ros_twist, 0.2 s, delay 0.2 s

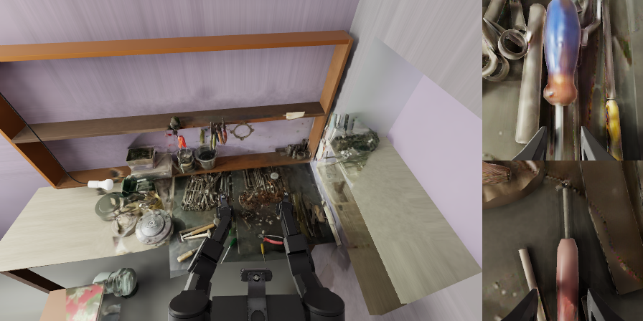R 622 -229 22, 38 -7 -92, -21 -98 -1, 36. L 639 137 30, 64 9 -77, 13 -99 -1, 25. Camera -122 54 1273, 69 -2 -72, -2 -100 1

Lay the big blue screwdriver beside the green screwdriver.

right_twist: {linear: {x: 0.004, y: 0.001, z: -0.014}, angular: {x: 0.01, y: -0.02, z: -0.01}}
right_gripper: {position: 0.022}
left_twist: {linear: {x: 0.011, y: 0.000, z: -0.014}, angular: {x: 0.00, y: 0.00, z: 0.00}}
left_gripper: {position: 0.026}
